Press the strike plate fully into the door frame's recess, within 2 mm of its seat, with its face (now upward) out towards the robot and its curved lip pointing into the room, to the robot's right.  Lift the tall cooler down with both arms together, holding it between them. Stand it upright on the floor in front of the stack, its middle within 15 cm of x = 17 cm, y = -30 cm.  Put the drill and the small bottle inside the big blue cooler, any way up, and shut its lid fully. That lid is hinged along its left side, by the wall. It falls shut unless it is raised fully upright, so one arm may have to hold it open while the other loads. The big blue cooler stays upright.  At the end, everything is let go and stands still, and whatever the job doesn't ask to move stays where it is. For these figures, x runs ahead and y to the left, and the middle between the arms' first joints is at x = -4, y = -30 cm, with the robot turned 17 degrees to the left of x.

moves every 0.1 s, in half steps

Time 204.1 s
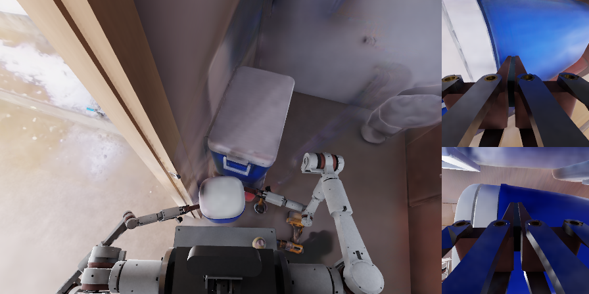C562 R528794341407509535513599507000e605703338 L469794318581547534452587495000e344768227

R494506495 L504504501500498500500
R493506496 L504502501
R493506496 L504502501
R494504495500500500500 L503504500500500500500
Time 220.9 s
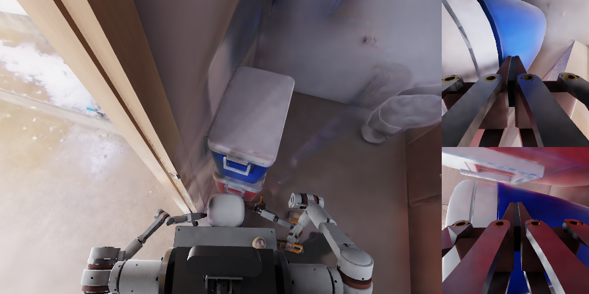C562 R535868337415526546533594508000e605761314 L472866321550583526416553492000e375788236

R514500488500504503500 L520498505500492497500
R510500490 L519496504500494497500
R508500491499504501500 L519494504500494497500
R511498491499506501500 L519496504498494496500
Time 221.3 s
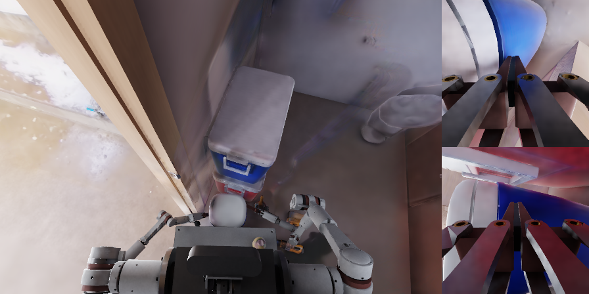C562 R538868335417525549532594507000e606762313 L475867322549582528417554488000e378789235

R511498488 L520494502498494496500e507502501
R510498490500504503500 L517494502500494497500
R507498493 L517494505503494497500
R505500491499502501500 L517496502500494497500
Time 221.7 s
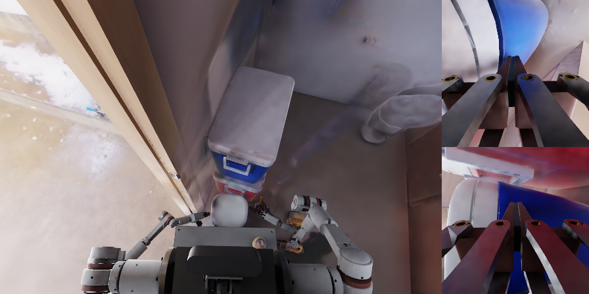C562 R541868333418524551532595506000e608763312 L477867323548582531418555485000e380789234

R507498493499504501500 L517496499
R503498494 L514494500
R498502496 L510498498
R497506497 L508502497
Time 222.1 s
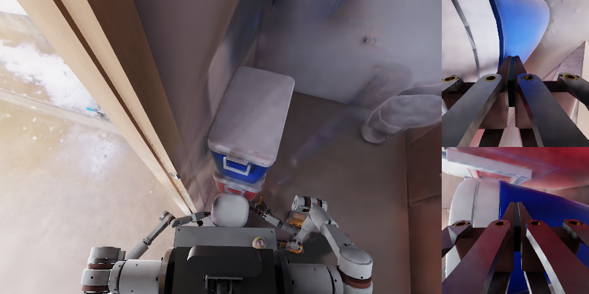C562 R542869332419524553532595505000e608764311 L478867323548582531418555484000e381790234

R496506499 L508504497
R496506499 L507504498
R496504499 L507502498e492498509
R496504499 L507502498e490498510
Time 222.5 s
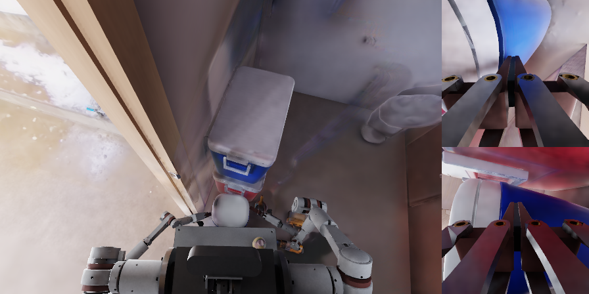C562 R542870333419524553531595506000e609765310 L478868322549581531418555484000e381789235

R500500500 L500500500500500500500
R500500500 L500500500
R496490499 L506488500
R496490499 L503488500
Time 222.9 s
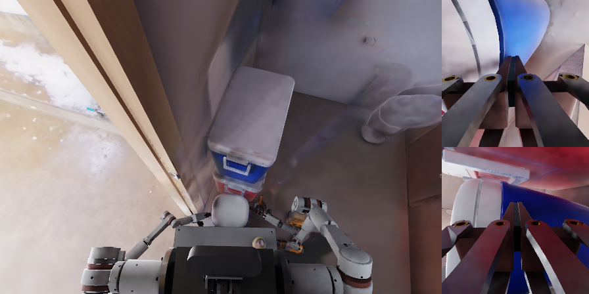C562 R542869333418524553532595505000e608765310 L478868322548582530418555484000e380789235

R496494499 L504494501
R497498497 L504496501
R497498497 L504496501
L503496500
L503496500
Re500500500 L504496501
R499500499e500500500 L504496501
R500500500e500500500 L504496501
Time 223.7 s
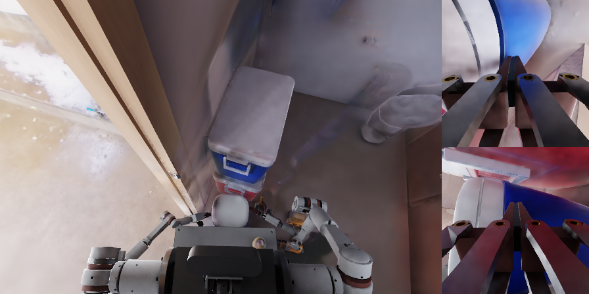C562 R542869332418524552531595505000e609764311 L478867322548582530418554484000e380789235

Re499498501 L504496501
L504498501
L504498501
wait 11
R501498499 L500498500
R506498500 L500498500
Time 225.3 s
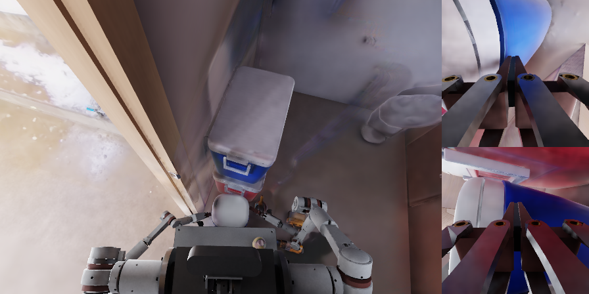C562 R542869332418524552531595505000e609764310 L478867322549582531418555484000e380789235

R506498500 L500498500
R506500500 L497498500
R506500500
R506500500 L497500500
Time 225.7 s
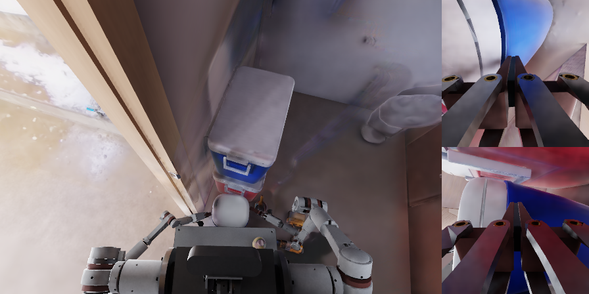C562 R543868332418523552530595505000e609765310 L479866322549581531418555484000e380789235

R506500500
R506500500 L497500500
R506500500 Le486496506
R506500500 L497502500e486496506
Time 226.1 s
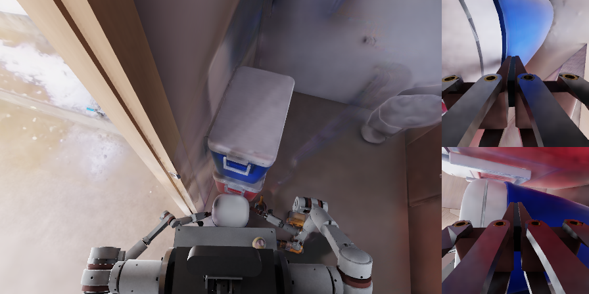C562 R543868332418523552530595505000e610765310 L479866322549581531419556483000e379789236

L496502499
R503500500 L497500500
R504500498 L497500500
R506500500
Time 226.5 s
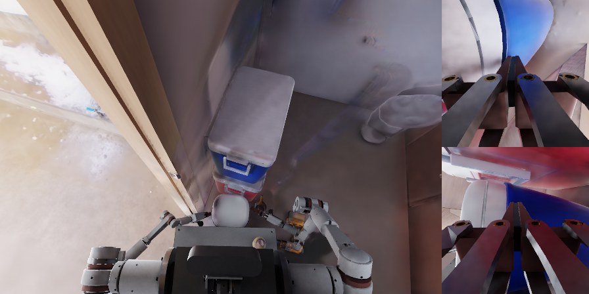C562 R544868332418523552530595505000e610764310 L479866323550581531419556484000e378789236

R506500500 L497500500
R504500498
R506500500 L497500500
R506502500
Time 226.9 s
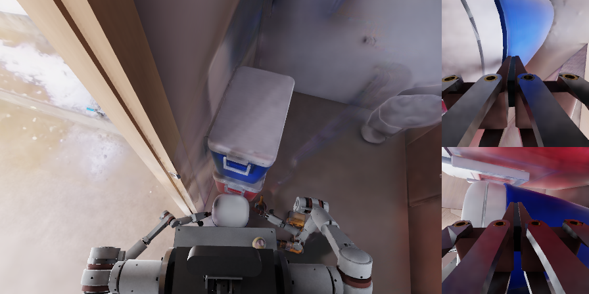C562 R545868332418523552530595505000e610764310 L479866323550581531419556484000e378789236

hold
Le490496505
Le490496505
hold
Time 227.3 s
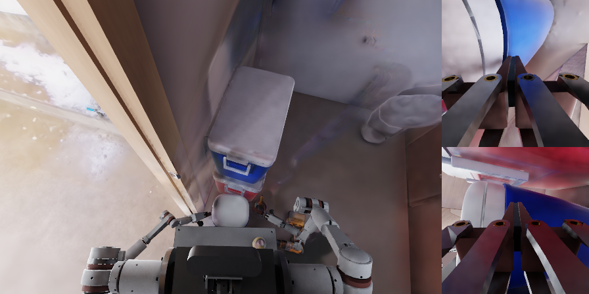C562 R546868332418523552530595505000e611764310 L479866322550581531419556484000e377789237

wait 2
R501488499 L500488500
R503476500 L501476501
R503472500 L501472501
R501472501 L503472500
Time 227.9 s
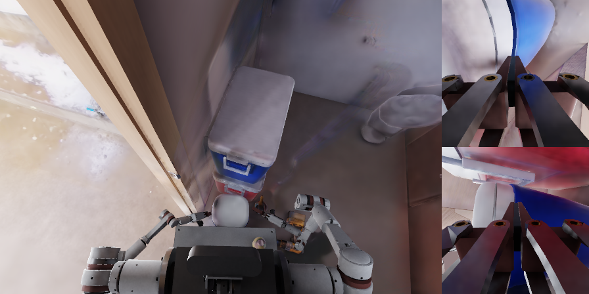C562 R546864331418523552530595505000e611761313 L479861322550581530419556484000e377788237

R501472501 L503472500
R503472500 L503472500
R501482499 L501484501
R501482501 L500484500
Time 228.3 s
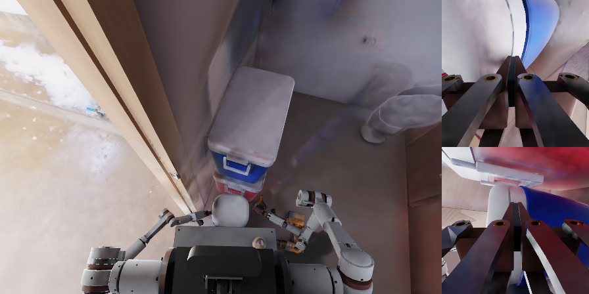C562 R546859331418523552530595505000e612757316 L480856322550581531419557484000e377788237

R503476500 L500476500
R503474500 L500472500e486496512
R503474500 L500472500e485494513
R503472500 L499472501
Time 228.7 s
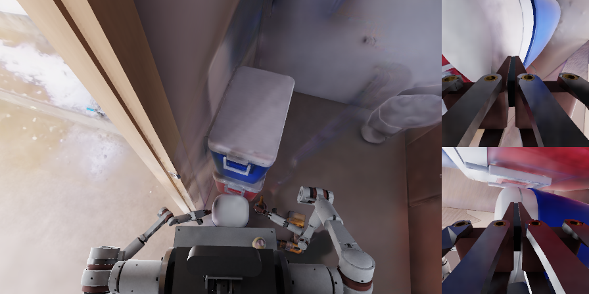C562 R547853331418523552530595505000e613753319 L480850323550581531419557484000e375788239

R501472501 L500472503
R501482501 L501484501
R503482500 L501484501
R501476499 L500476500
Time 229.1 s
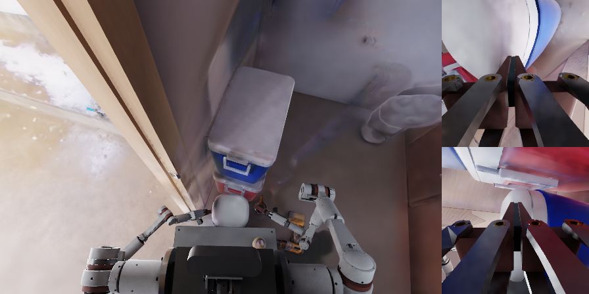C562 R547848330418523552530595505000e614749322 L480846322550581530419556484000e375788240

R503472500 L499472501e486494512
R503472500 L500472500e486494515
R501472501 L499472501
R501472501 L501472501
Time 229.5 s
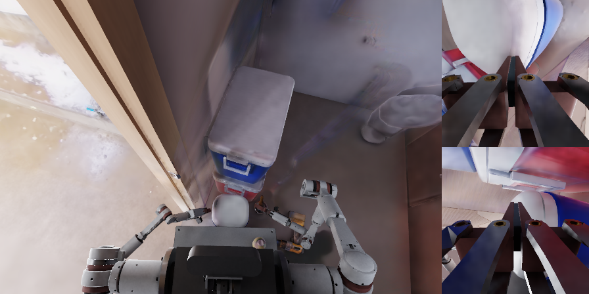C562 R547842330418523552530595505000e615745324 L480840323550581531419556484000e374787243

R501484501 L501482501
R500496500 L500494500
hold
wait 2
R515482517499502501500e506480508
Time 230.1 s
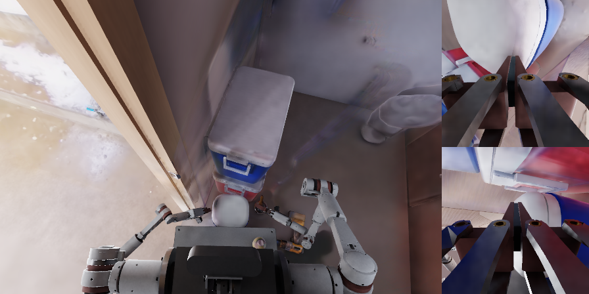C562 R548840331418523552529595505000e616740326 L480838323550581531419556484000e374787243

R546434557495508506500e521432528
R579380597490514510500e537378543
R600338616489520514500e545342542
R601322606492522517500e548332528
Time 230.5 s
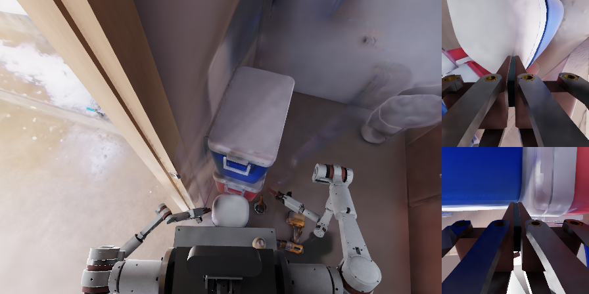C562 R565813350422519560520598494000e622718333 L480838323550581531419556484000e374787243

R585340582495518517500e541356511
R554396551496512510500e526404502
R520458519e508460500
R503492503
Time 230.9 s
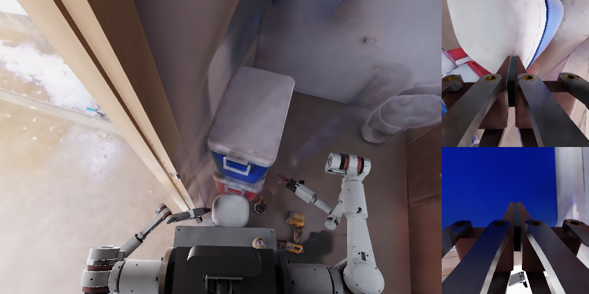C562 R575795359426516565513599490000e627699334 L480838323550581531419556484000e374787243

hold
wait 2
R502476521503502503500e500480500
R505414571506506508500e497428500
R509340619510510515500e496368493
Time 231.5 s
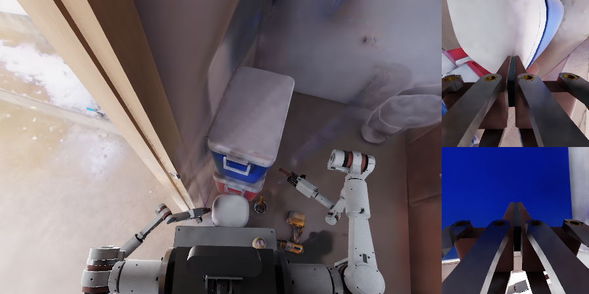C562 R576783369427511568508599492000e627689333 L480838323550581531419556484000e374787243

R513280638516512521500e495332476
R514260623519512523500e495328459
R511286587516508521500e494356453
R507358548510504512500e496406463
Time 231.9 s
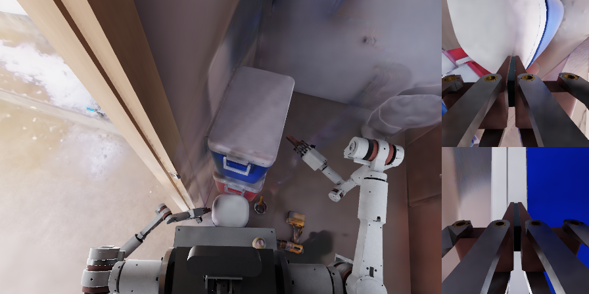C562 R578738392432492573491600502000e626659327 L480838323550581531419556484000e374787243

R502442516504502504500e499462483
R499488501
hold
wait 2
L504498498500500497500e497500497
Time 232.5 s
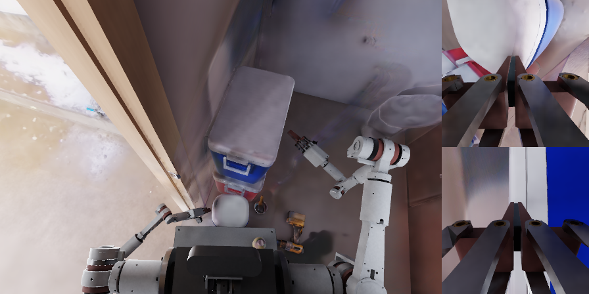C562 R579734393433491574490599503000e626654325 L480838323551581531419557484000e374787243

L517494491498504493500e497498497
L531486482498510490500e497500500
L543476475498514484500e497498500
L554466469498516479500e496498499
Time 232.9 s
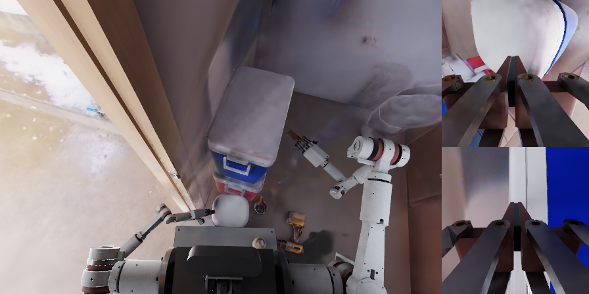C562 R579734393433491574490599503000e626654325 L488833319561575525425565489000e373787243

L561454464498518476500e496498502
L563444463499518472500e494498503
L563434466498516468500e494498500
L560424471498514465500e496498502
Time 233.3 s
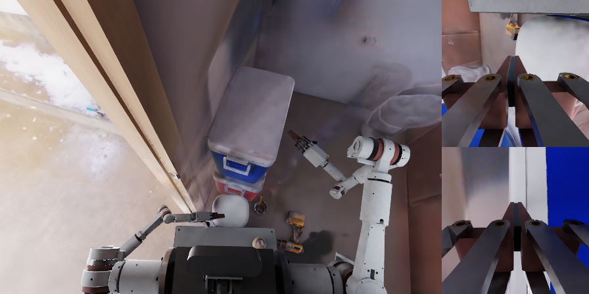C562 R579734393433491574490599503000e626654325 L502820311580558515441581497000e372787243

L553416479500512465500e494498503
L546412486499508463500e494498503
L537412499500504465500e494498503
L527414509500500467500e496498504
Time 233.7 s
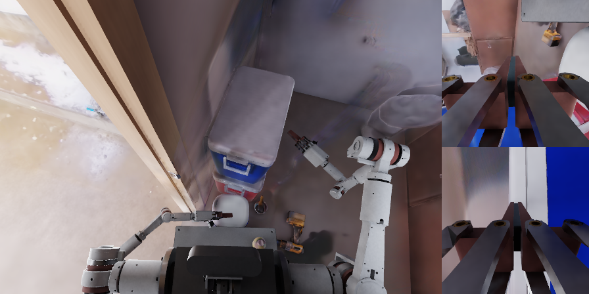C562 R579734393433491574490599503000e626654325 L512800309593534511466594500000e371786244

L519416518499498466500e496498504
L508426527498494470500e494498503
L501434534496490475500e494498503
L497444535499490477500e496498502
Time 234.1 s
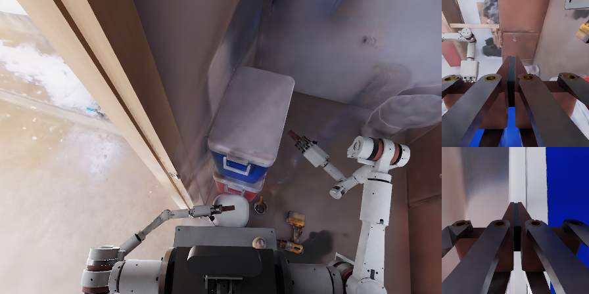C562 R579734393433491574490599503000e626654325 L513784316598512516488599498000e370786244

L493456537498490482500e497498503
L491468533497492486500e497498503
L491476530497492489500e497498503
L492486523497494492500e499498501
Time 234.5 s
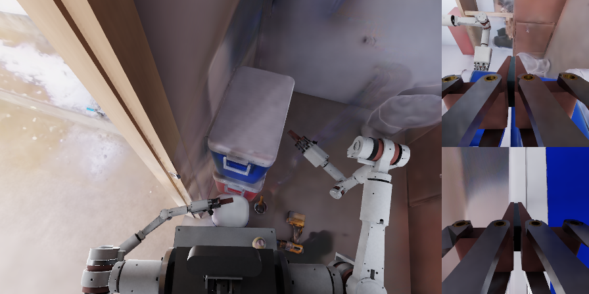C562 R579734393433491574490599503000e626654325 L512777323597503522498600495000e369785245

L498492511e500500500
L499498504e500500500
hold
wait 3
L506494503501496499500e504502496
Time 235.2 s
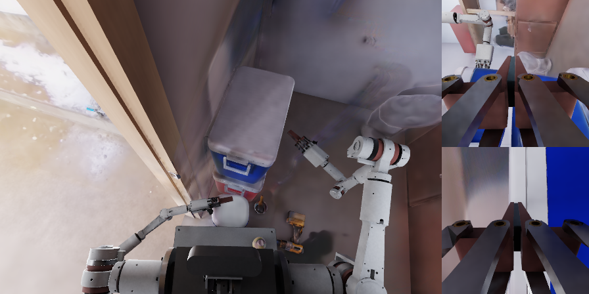C562 R579734393433491574490599503000e626654325 L511776324597502524500600495000e370786245

L514478511505492494500e516506498
L526456519510490490500e528512502
L536438526512486487500e543516504
L542422534514480483500e553520505
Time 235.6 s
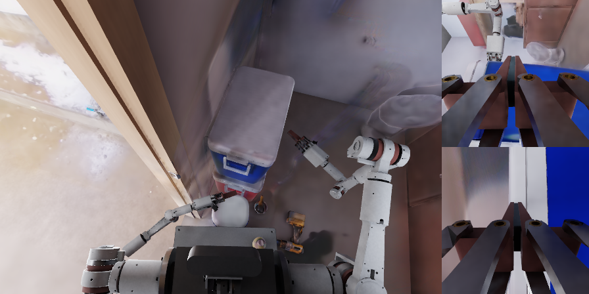C562 R579734393433491574490599503000e626654325 L517766330594492534507600504000e376788246

L544414538514474483500e562520507
L542410537512472484500e571520506
L538410538510472487500e578518508
L535416536507470490500e581516507
